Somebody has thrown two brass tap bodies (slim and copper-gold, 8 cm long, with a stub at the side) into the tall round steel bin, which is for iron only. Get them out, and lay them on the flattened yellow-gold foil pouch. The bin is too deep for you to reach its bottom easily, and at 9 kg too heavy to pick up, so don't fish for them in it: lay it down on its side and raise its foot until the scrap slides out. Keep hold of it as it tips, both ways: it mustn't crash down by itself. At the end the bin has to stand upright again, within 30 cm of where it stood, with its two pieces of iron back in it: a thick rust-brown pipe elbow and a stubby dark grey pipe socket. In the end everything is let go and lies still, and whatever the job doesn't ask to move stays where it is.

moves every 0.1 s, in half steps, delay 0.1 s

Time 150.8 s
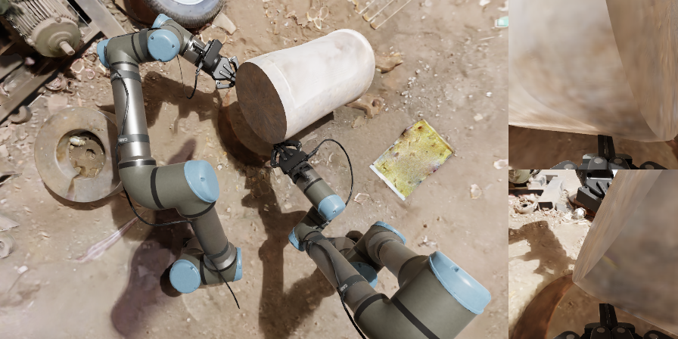C595 R508729260445548568578499563000 L485731303579538452453487412000

R502488506 L506494500
R502486506 L508494500
R502486506 L508494498
R502488504 L508494498
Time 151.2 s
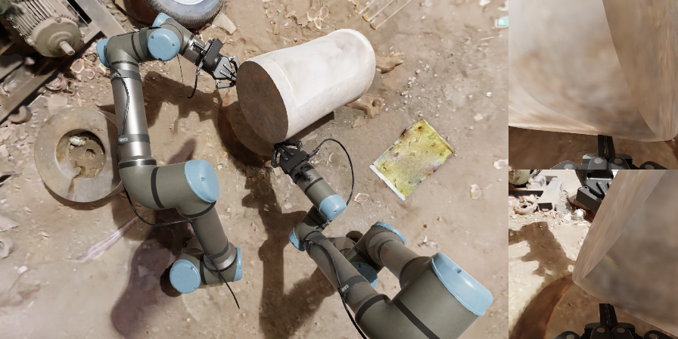C595 R508728260445548568578499563000 L486730304579538452453487412000

R504486506 L508494498
R504486506 L508492500
R502486506 L508492498
R502486506 L508492500
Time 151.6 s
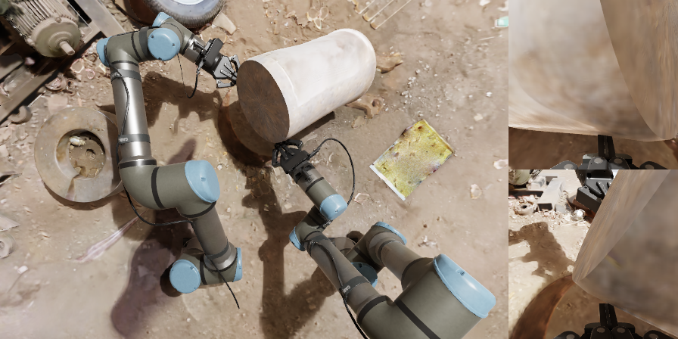C595 R509727260445548568578499563000 L486729304579538452453487412000

R502488504 L506494498
R504486506 L508492498
R502488504 L506494498
R504486506 L508494500
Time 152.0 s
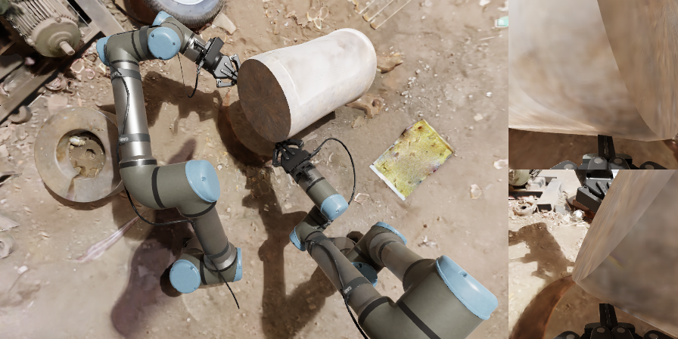C595 R510726261445548568577499563000 L487729304579538452454487412000

R502488506 L508492500
R502488506 L508494500
R502488504 L508494498
R504488504 L508494498
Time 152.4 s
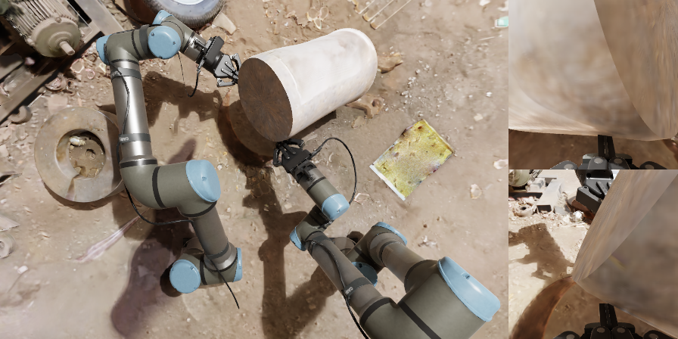C595 R510726261445548568578499563000 L487728304579538452453487412000

R504488504 L508494498
R504488506 L508494500
R502488506 L508494500
R502488506 L508494500
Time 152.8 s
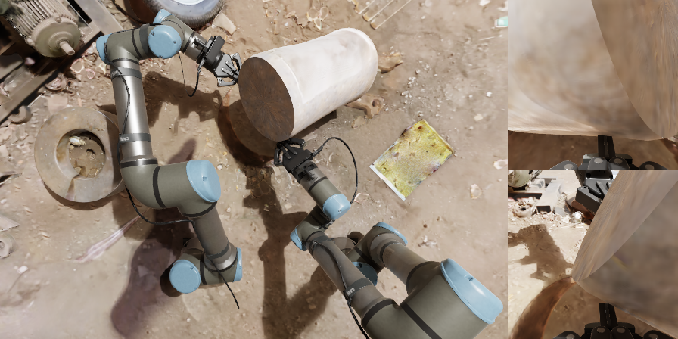C595 R511725261445548568578499563000 L488727305579538452453487412000

R504488504 L508494500
R504488504 L508494500
R504488504 L508494500
R502490504 L508496500
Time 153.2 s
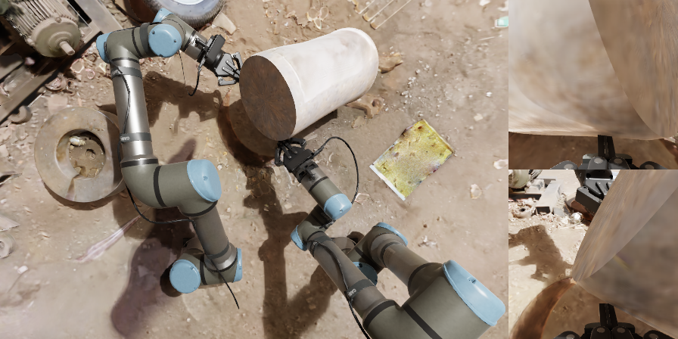C595 R511724262445548569578499563000 L488726305579538452453487413000

R502490506 L508496500
R502490506 L508496500
R504488506 L508494500
R504488504 L508494500
